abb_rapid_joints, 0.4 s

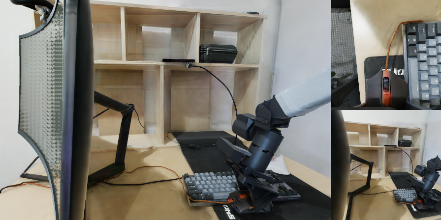R joints 14 97 61 -45 -21 -68, 293 97 57, 6 38 -92, 99 -11 2, 61. Camera -59 396 369, 97 -16 -16, -16 -99 1
MoveAbsJ [14.1,96.8,60.7,-44.7,-21.0,-68.3], vmax, fine, tool0;
g_MoveTo 61.2;

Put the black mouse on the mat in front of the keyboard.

MoveAbsJ [14.2,99.2,57.8,-41.5,-22.5,-68.8], vmax, fine, tool0;
g_MoveTo 50.8;
